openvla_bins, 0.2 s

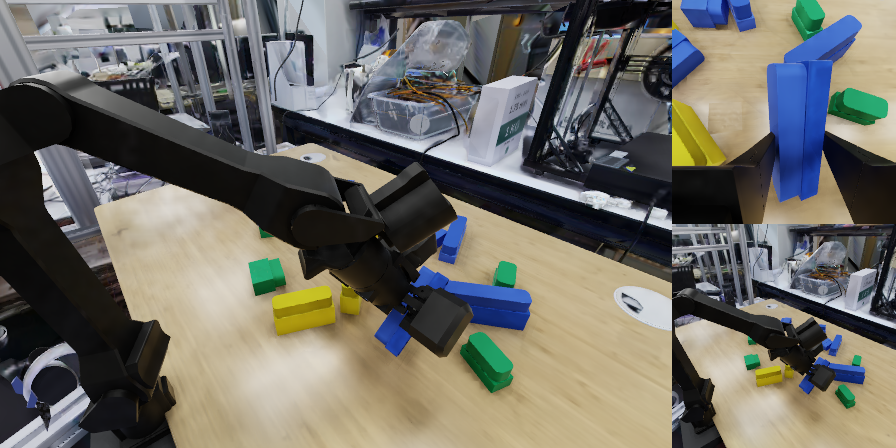R 103 117 431, 51 51 69, 61 34 -71, 38. Camera 414, -4 -83 -55

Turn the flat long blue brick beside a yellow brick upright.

128 127 129 167 167 174 97
